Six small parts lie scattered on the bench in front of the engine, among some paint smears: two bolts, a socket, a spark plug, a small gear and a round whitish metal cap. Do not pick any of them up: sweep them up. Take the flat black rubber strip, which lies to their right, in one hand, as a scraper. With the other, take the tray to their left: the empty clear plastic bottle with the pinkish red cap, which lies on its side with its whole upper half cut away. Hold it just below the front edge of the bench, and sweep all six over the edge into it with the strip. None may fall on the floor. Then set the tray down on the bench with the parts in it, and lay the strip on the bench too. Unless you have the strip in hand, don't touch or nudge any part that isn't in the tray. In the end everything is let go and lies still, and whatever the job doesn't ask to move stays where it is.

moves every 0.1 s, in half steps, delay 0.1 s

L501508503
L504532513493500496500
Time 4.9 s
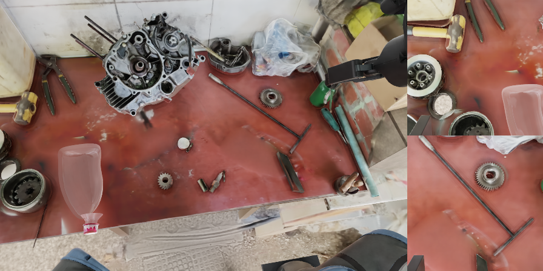C562 R579597338492588546598499519087 L403594309494587549599499514088

L512568529487498495500
L525606544479496494500
L543636551475496496500
L564658555470494498500
L584674552469494504500
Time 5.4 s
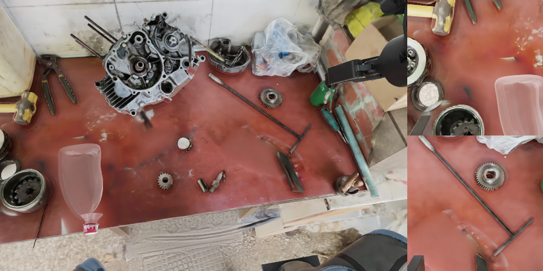C562 R579597338492588546598499519087 L408614317496593537599498516088

L603682541472494510500
L618684524476494517500
L622674506481494520500
L620658489486496522500
L607634476493498523500
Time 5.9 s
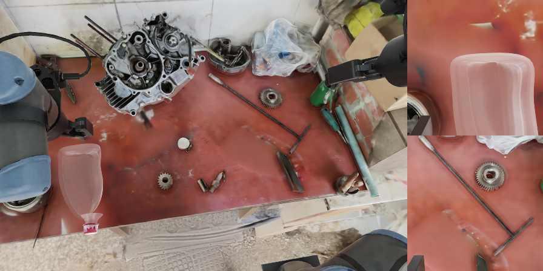C562 R579597338492588546598499519087 L432654323484597518597512520088

L592610469495500522500
L567580469498500517500
L542550479499500511500
L516522490
L504506497
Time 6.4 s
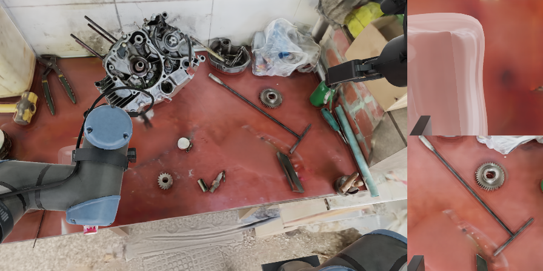C562 R579597338492588546598499519087 L449674318471595515595525520088

hold
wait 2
R497534501494500499500
R496624500479496494500
R498738486459494488500
R513818453444492487500
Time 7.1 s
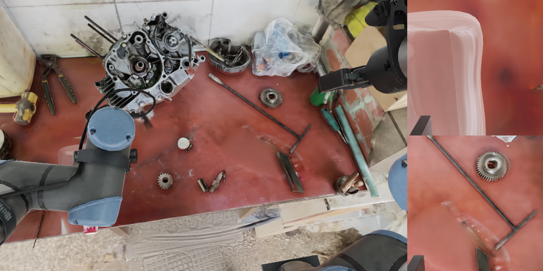C562 R579610338494592539598498520087 L449674318471595515595526520088

R514718455462496492500
R525706430461496493500
R528684413462498494500
R532690402460498495500
R515582449482500500500
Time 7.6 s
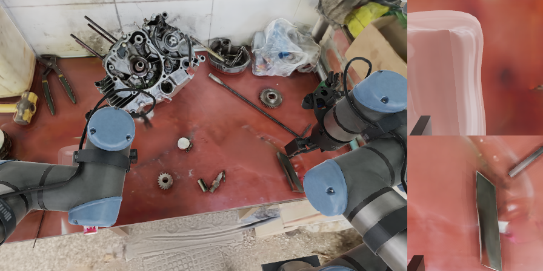C562 R584664323500600505597499524087 L449674318471595515594526520088

R504520488
hold
hold
hold
hold
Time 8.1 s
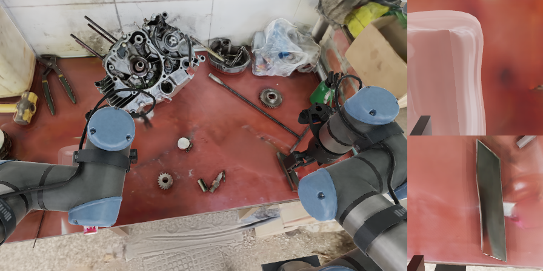C562 R585671319500600500597500524087 L449674318471595515594526520088

R499504497 L497506501500500500495
R500510496 L496510503500500500495
R502520492 L491520504500500500484
R503524490500498500500 L489526503500502500488
R504528488 L487530504500502500478
R504528488 L488530505500502500488
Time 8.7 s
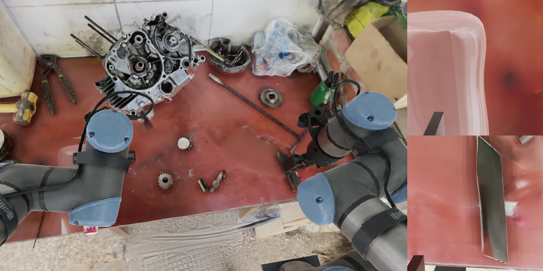C562 R585674318500600500597500525087 L447677318471594515595526520072

R504530488 L488530505500500500482
R502530487 L491530504500500500491
R502530487 L491530504500500500487
R502528487500498500500 L493530505500502500494
R502520492 L494522504501502498495
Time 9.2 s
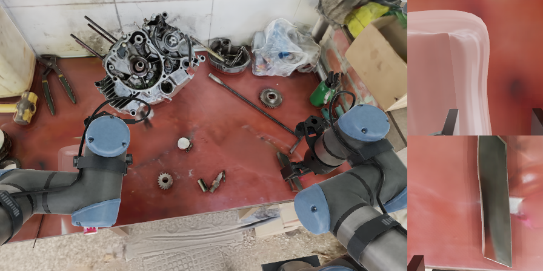C562 R586680315500600500597500525087 L445684319471594515595526519050

R502518492 L496520503501500498495
R504518493 L496520503500500500495
R502520492 L495520504500500500495
R501518494 L496514503
R501518494 L496510503
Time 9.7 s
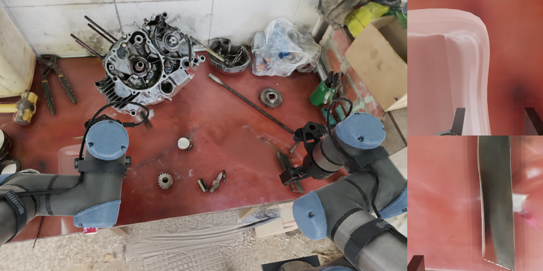C562 R586684314499600500597500526087 L444688320471594516595526519043

R503520495 L499510502
R502514496 L499508502
R502512496 L500506500
R501512498
R501514498
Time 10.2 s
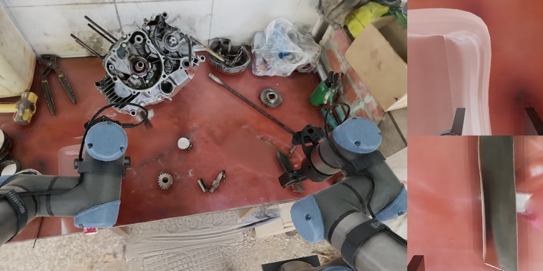C562 R586688313499600500597500526087 L443690320471594516595526519043

R501514498
R501512498
R501512498
R501510498
R501508498
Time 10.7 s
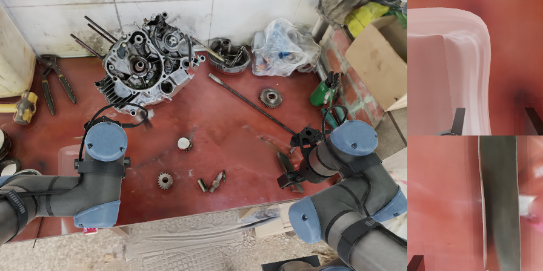C562 R586690313499600500597500526087 L443690320471594516595526519043

R501508498
R500508500
R501508498
R501506498
R501506498
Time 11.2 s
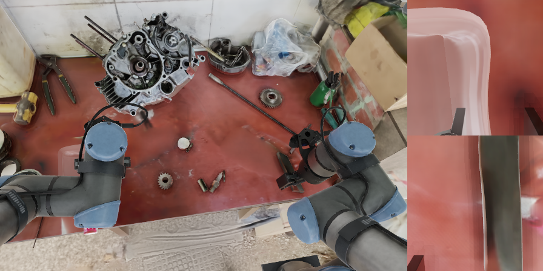C562 R586692313499600500597500526087 L443690320471594516595526519043

R500506500
R500506500
R501506498
R501506498
R501506498
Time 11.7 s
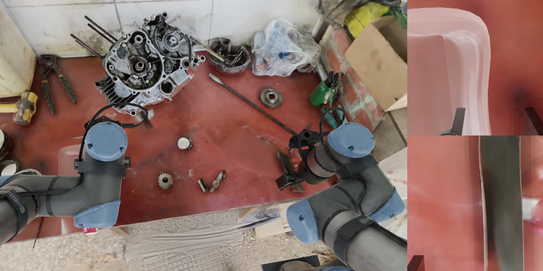C562 R586693313499600500597500526087 L443690320471594516595526519043

R501506498
R501506498
R501506498
hold
hold
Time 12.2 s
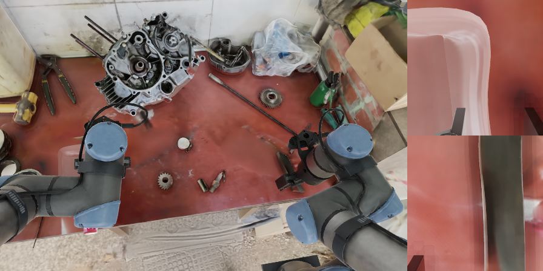C562 R586694313499600500597500526087 L443690320471594516595526519043

hold
hold
R500500500498498499460 L500500500500500500460
R500500500498498499460 L500500500500500500460
R500500500500498500460 L500500500500500500460
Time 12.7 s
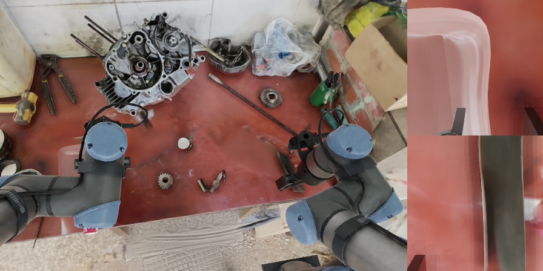C562 R587694313500600500596500526078 L443690320471594516595526519035

R500500500500500500460 L500500500500500500473
R500500500500500500460 L500500500500500500488
R500500500500500500460
R500500500500500500471
R500500500500500500487
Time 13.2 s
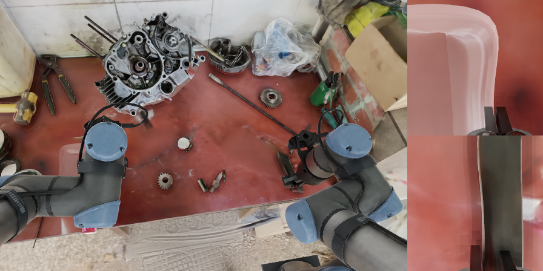C562 R587694313500600500596500527012 L443690320471594516595526519003

R500500500500500500491
R500500500500500500491
R500500500500500500491
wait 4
R500486500 L500482500
R500472500 L500466500
R499442502 L502432501
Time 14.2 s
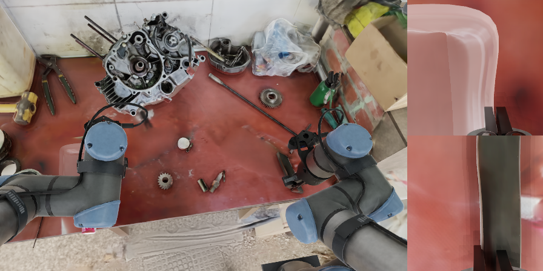C562 R587693313500600499596500527009 L443689320471595516595526519003

R499424502 L502412501
R499428502 L501416503
R499448502 L499436502
R500476500 L500470500
R499488502 L500484500
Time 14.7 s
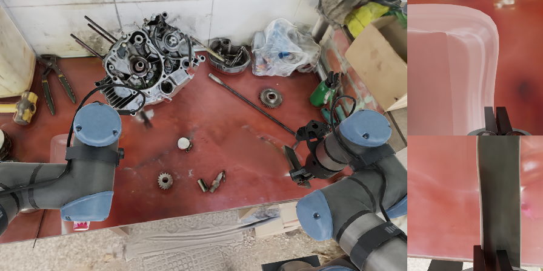C562 R587680313500600500596500527009 L443673320471595516595526519003

hold
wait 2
L512500499500504500498
L544502498498518499498
L591506493498538499498
L641510482497560496498
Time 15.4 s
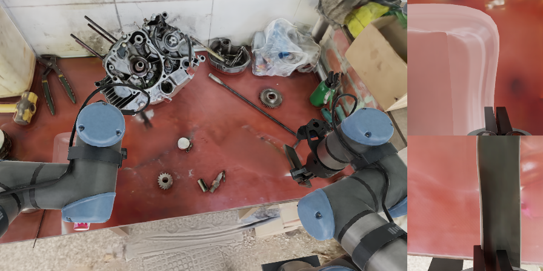C562 R587679313500600500596500527009 L448673320473595517596526513003

L682514465498576495498
L709516438498588495498
L724518410497598496498
L726516379499604497498
L716516354499606497498
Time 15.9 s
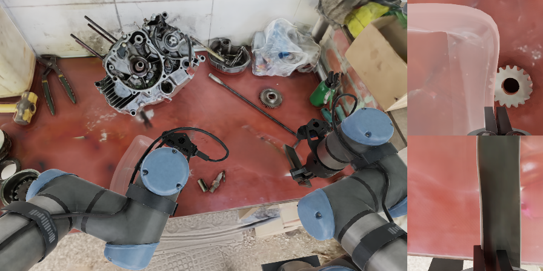C562 R587679313500600500596500527009 L491675308491595528585522452003

L697514334500602496498
L671514324499596497498
L640512327501588498498
L606508345501574498498
L573506375501556498498
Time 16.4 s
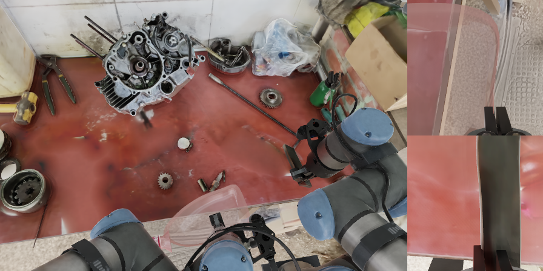C562 R587679313500600500596500527009 L531678271515595526528521407003

L541504420501534498498
L516504463501516498498
L505502491
hold
hold
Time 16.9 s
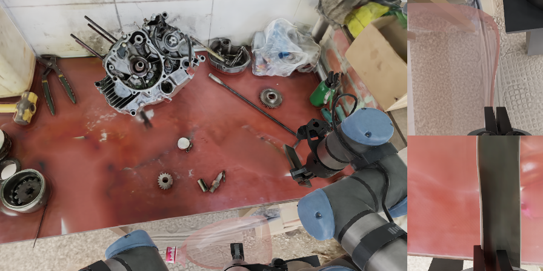C562 R587679313500600500596500527009 L539678257521595523509522403003

hold
L501510503
L504536509
L509572518
L506602523
L501618525
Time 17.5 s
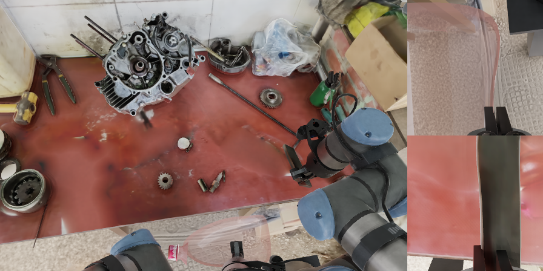C562 R587679313500600500596500527009 L540686259522595523509522403003

L492622521
L488614514
L486592506
L487558503
L493526501
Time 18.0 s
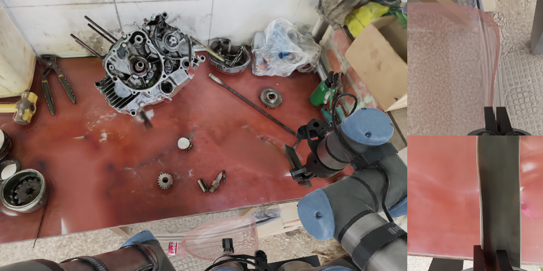C562 R587679313500600500596500527009 L539710263521595523509522403003

L497508501
hold
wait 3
L499500502
L498500504
L497500505
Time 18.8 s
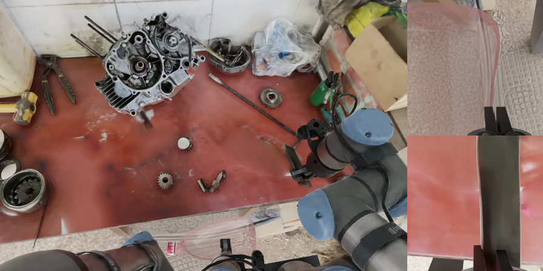C562 R587679313500600500596500527009 L538712263521595523509522403003

L499500506
hold
hold
L498500504
L500500504
L499500506
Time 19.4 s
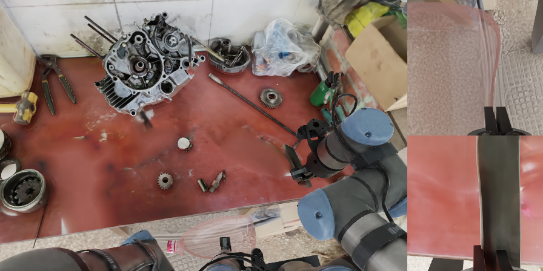C562 R587679313500600500596500527009 L538712265521595523509522403003

hold
L498500504
L498500504
L499500506
L500500504
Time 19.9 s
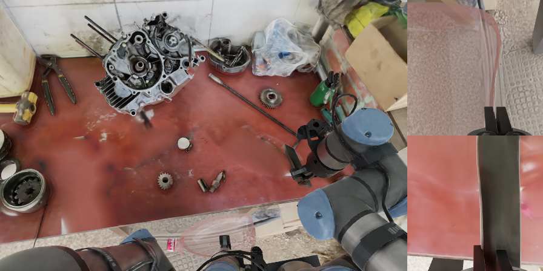C562 R587679313500600500596500527009 L538712266521595523509522403003

L500500504
L498500504
L500500504
L500500504
L499500506
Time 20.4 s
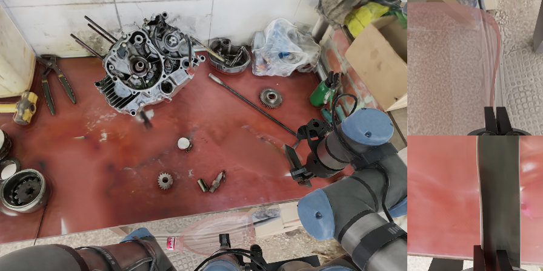C562 R587679313500600500596500527009 L538712266521595523509522403003

L497500505
L498500504
L500500504
L500500504
L500500504
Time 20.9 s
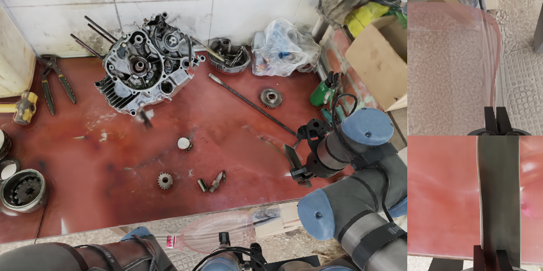C562 R587679313500600500596500527009 L537712268521595523509522403003

L498502504
L500502504
L499500506
L500500504
L499500506
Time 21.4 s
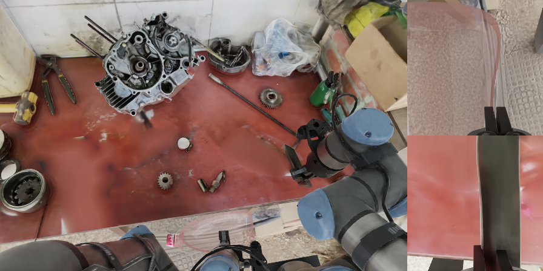C562 R587679313500600500596500527009 L537713268521595523509521403003

L500500500
hold
L501500498
hold
hold
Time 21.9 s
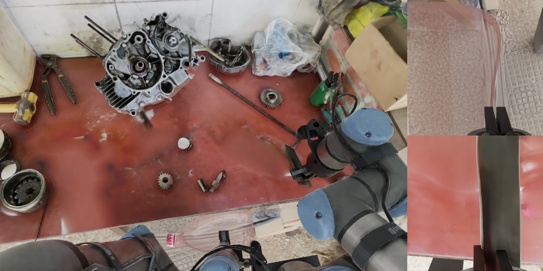C562 R587679313500600500596500527009 L537713268521595523509522403003

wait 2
R497500501500498500491
R489498508500488500491
R477496515500474500491
R464494527500460500491
R452494532500450500491
R441494537500440500491
R430496541500432500491
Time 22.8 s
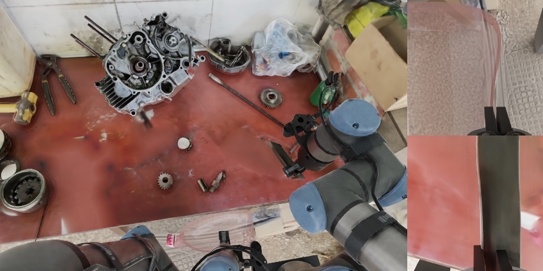C562 R580678317500600500586500551009 L537713268521595523509522403003

R423496541500424500491
R414498541500420500491
R408500539500418500491
R403502536500418500491
R403504531500418500491
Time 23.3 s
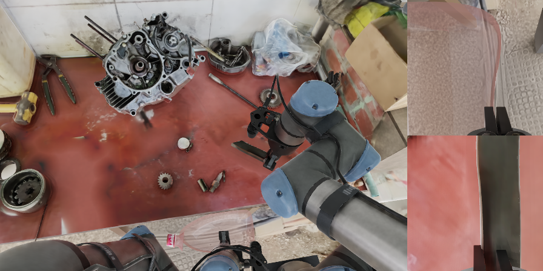C562 R561677326500600499542500591009 L537713268521595523509522403003

R404506525502420501491
R409508521502426501491
R416508515500432500491
R425508511500440500491
R436508506500450500491
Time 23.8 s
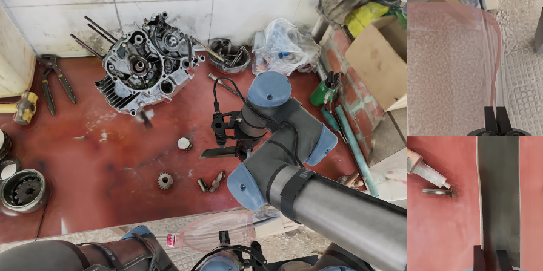C562 R541679331500600500484500599009 L537713268521595523509522403003

R451506504500464500491
R470504502500478500491
R486502502500490500491
R496502500
hold
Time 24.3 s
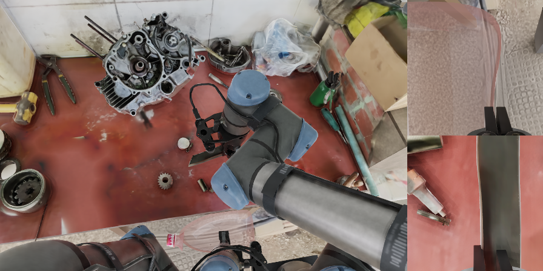C562 R532680332500600500463500593009 L537713268521595523509522403003

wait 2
R500504500
R500506500
R500514500
R501520498
R501528498
R501532498
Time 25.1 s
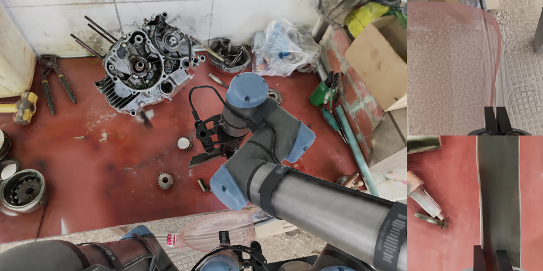C562 R532682332500600500463500593009 L537713268521595523509522403003

R503534499
R503534499
R503532499
R502532496
R504526493
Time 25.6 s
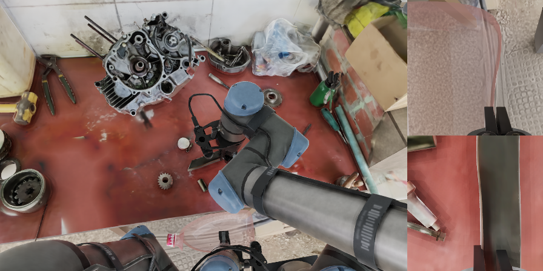C562 R532689332500600500463500593009 L537713268521595523509522403003

R506522488
R510514480
R513508475
R512502472
R513500471
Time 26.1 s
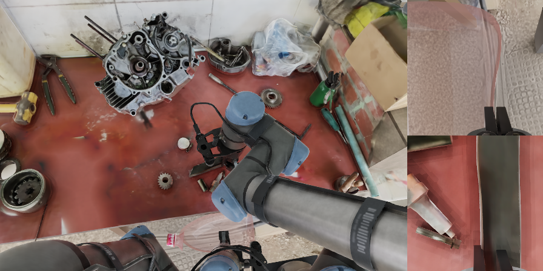C562 R534693329500600500463500593009 L537713268521595523509522403003

R513500471
R515500470
R515500472
R515500472
R513500471
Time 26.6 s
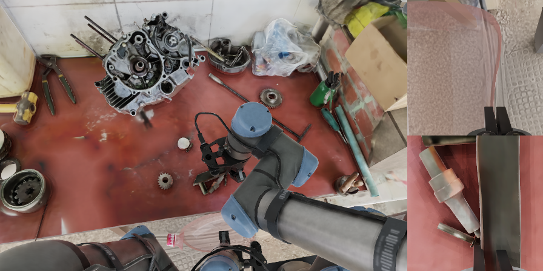C562 R537693322500600500463500593009 L537713268521595523509522403003

R514500469
R514500469
R515500470
R515500470
R515500470
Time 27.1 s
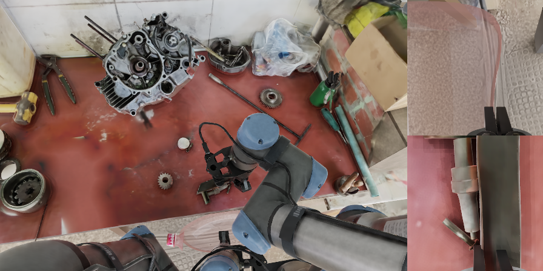C562 R540693315500600500463500593009 L537713268521595523509522403003

R514500469500504500491
R514502469500506500491
R514502469500512500491
R515502470500514500491
R513500471500516500491
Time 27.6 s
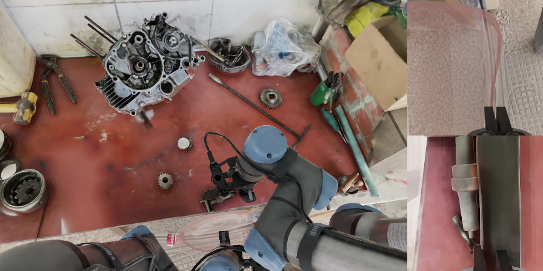C562 R543693309500600500467500594009 L537713268521595523509522403003

R514500469500516500491
R511500470500518500491
R512500468500520500491
R509500469498518499491
R510500467498516499491
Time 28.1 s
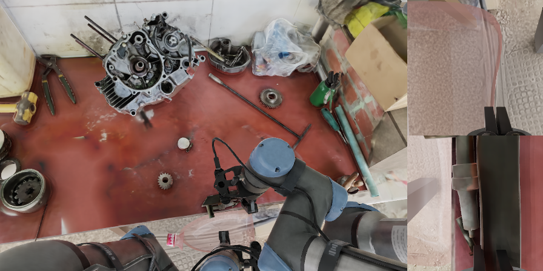C562 R545693302499600500480500598009 L537713268521595523509522403003

R507502468500512500491
R508502466500510500491
R506494474
R506486479
R503468490
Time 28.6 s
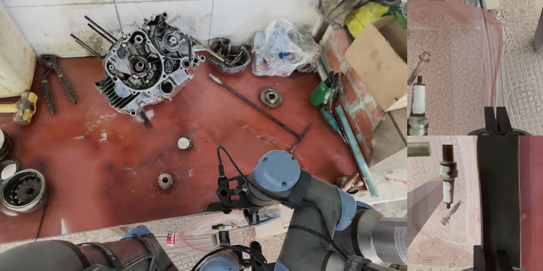C562 R547693295500600500488500599009 L537713268521595523509522403003

R498456499
R497446510
R498448513
R499458511
R498470508
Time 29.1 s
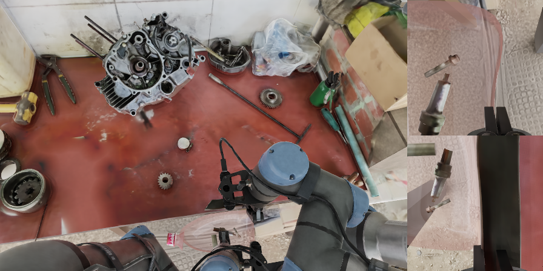C562 R547683296500600500488500599009 L537713268521595523509522403003

R500486504
R499494502
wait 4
R495496506502502501491
R477486527503504499491
R451474556506506501491
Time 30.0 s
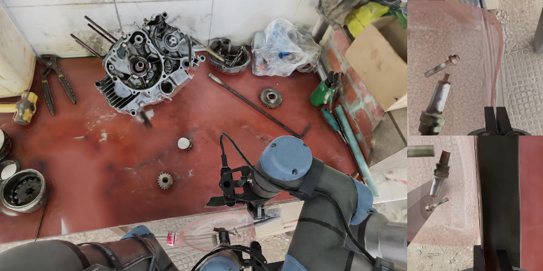C562 R546679297500600500489500599009 L537713268521595523509522403003

R428468589506508501491
R411470616510510503491
R404478640511512501491
R403494655512514499491
R411510661510514498491
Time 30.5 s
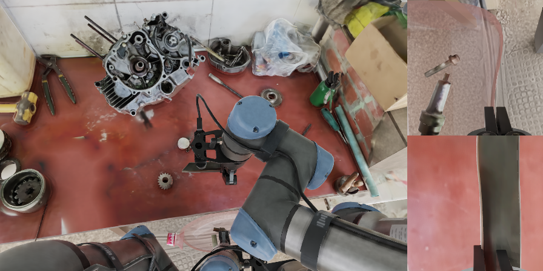C562 R528673320499600507496493600009 L537713268521595523509522403003

R422524658509514500491
R439532642509510500491
R458534613507508499491
R476526573505506498491
R490512533
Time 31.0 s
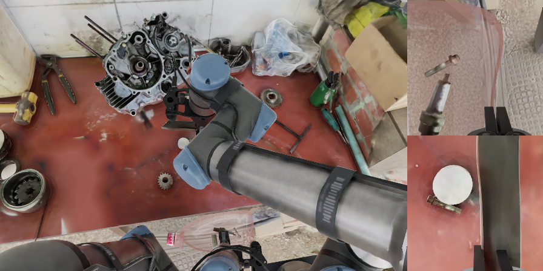C562 R513679351500599513505487599009 L537713268521595523509522403003

R498502508
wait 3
R500502500 L495500497
R500504500 L488500496
R500506500 L479500492
R500510500 L476498490500498500498
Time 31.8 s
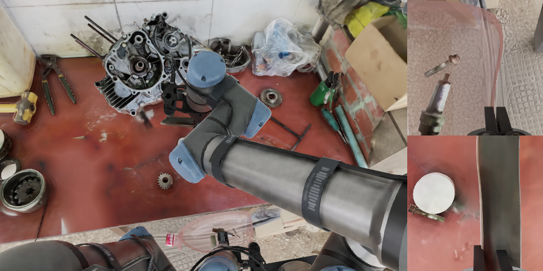C562 R512680354500599514506486599009 L536713268521595523509522403003

R500514500 L471498490
R500516500 L471498492
R500518500 L469498495
R500518500 L470498493
R500518500 L469500495
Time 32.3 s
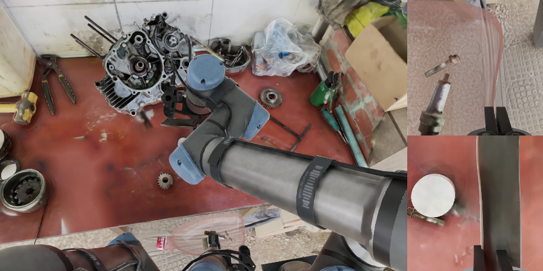C562 R512683354500599514506486599009 L530713266521595523509522403003

R500518500 L469500495
R501518498 L469500495
R503518499 L469498495
R501516498 L469498495
R500516500 L469498495
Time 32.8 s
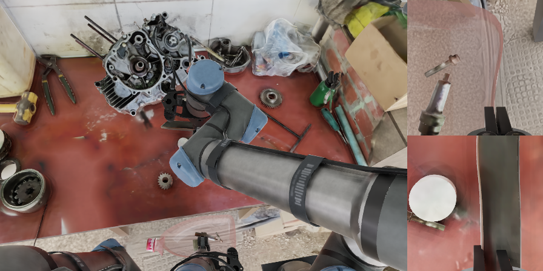C562 R512686354500599514506486599009 L522713264521595523509522403003

R500518500 L471498496
R500518500 L469500495
R500518500 L471500496
R500516500 L469500495
R501518498 L471498496
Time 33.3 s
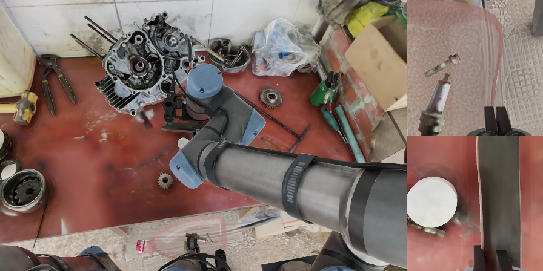C562 R512689354500599514506486599009 L515713263521595523509522403003

R501518498 L469498495
R501516494497498501491 L469498495
R500512491496498500491 L469500495
R500510482491500500491 L469500500
R500508478489500499491 L470500501
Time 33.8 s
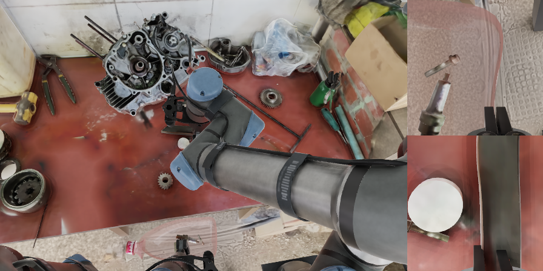C562 R512692353500599513505488599009 L508712262521595523509522403003

R498504472488500501491 L474500502
R498502468488500501491 L479500501
R498500468488500501491 L490500502
R499500466488500501491
R498500468491500500491
